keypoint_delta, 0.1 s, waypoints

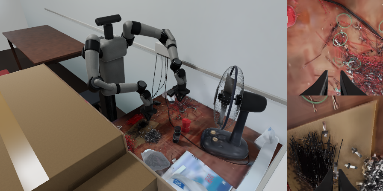R 33 884 1003, 0 100 0, 75 0 -66, 5. L 242 763 1061, -1 100 0, -57 0 82, 13. Camera 942, 0 56 83, 100 0 0

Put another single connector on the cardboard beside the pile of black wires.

R503502524504500495496500503 L500500500502500497497500504
